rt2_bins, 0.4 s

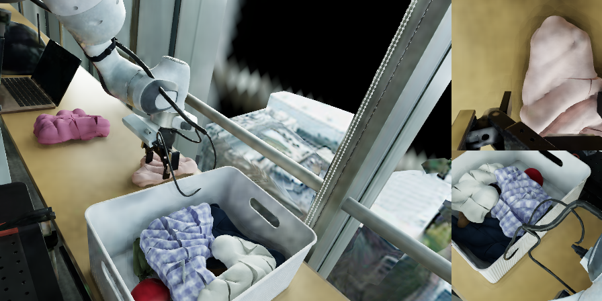R 652 238 28, -4 0 -100, -16 99 1, 88. Camera 293 -411 554, 61 63 -48, 78 -58 22

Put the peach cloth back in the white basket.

0 128 128 125 128 128 128 115
